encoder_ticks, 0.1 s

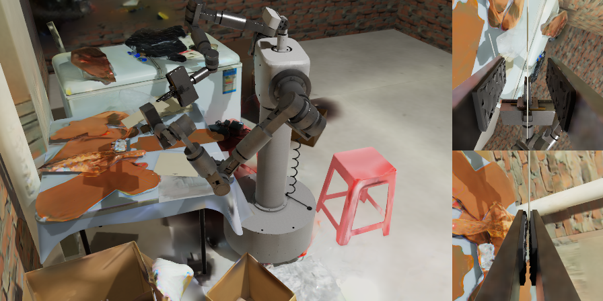R joints 15 90 -18 -111 13 67 39, 537 28 245, 78 59 -22, 37 -16 91, 1. L joints -132 -87 85 -110 -71 100 -80, 572 220 264, 29 -91 -28, 37 -16 91, 33. Camera 408 1623 1056, -8 -82 -56, -99 10 0
2217,3070,1847,781,2199,2815,2487,1,548,1054,3020,797,1241,3180,1143,33

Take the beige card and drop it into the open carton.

2217,3070,1847,781,2199,2815,2487,0,552,1024,3049,805,1279,3159,1150,20
